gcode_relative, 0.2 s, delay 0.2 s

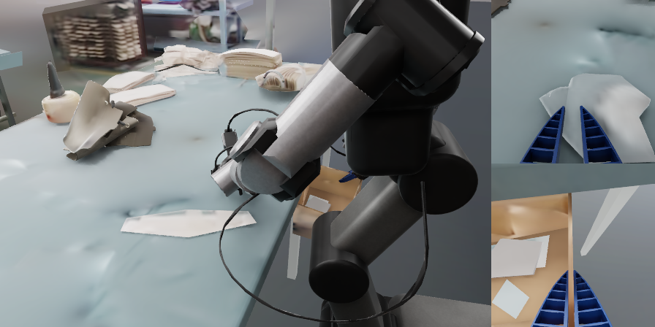R -27 -387 -87, 60 -26 -76, -35 -93 5, 5. L 329 -209 15, 25 -83 -51, -93 -35 12, 21. Camera 113 769 603, 15 -86 -49, -99 -17 0

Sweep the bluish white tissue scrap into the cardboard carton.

T1 G91 G1 X0.0 Y0.0 Z0.0 A0.0 B0.0 C0.0 S0.0
T2 G91 G1 X-26.9 Y-6.7 Z0.2 A0.1 B-0.1 C-3.5 S20.8
